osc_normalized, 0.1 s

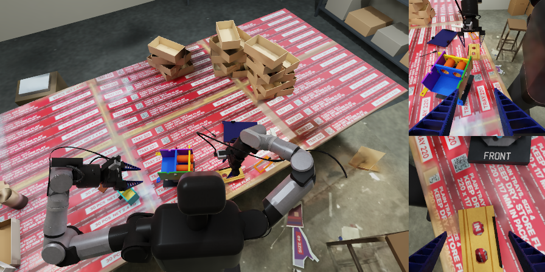R 334 -153 82, -17 47 -87, 99 10 -13, 100. L 222 227 320, 19 -86 -48, -97 -23 3, 58. Camera -200 -37 1220, 55 -1 -83, -6 -100 -3

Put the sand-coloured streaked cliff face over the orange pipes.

[-0.002, -0.032, -0.013, -0.059, -0.039, 0.029, -0.93, 0.000, 0.000, 0.000, 0.000, 0.000, 0.000, -0.13]
